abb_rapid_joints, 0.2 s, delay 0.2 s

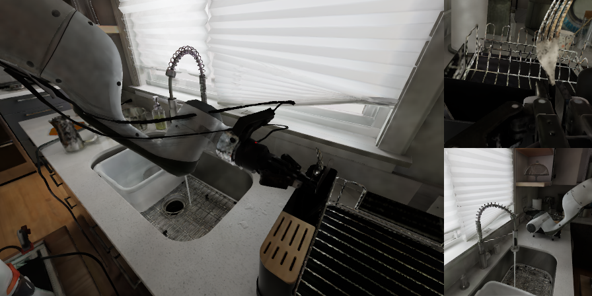R joints -24 13 3 -117 -100 111 -56, 537 -440 209, 3 -99 -12, -99 -4 13, 7. Camera 206 -496 479, 64 56 -52, 65 -76 -2
MoveAbsJ [-23.9,13.0,2.5,-117.1,-100.1,111.4,-56.0], vmax, fine, tool0;
g_MoveTo 7.1;

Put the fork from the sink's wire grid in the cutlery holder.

MoveAbsJ [-23.0,14.5,1.8,-116.2,-102.1,110.7,-53.6], vmax, fine, tool0;
g_MoveTo 0.0;
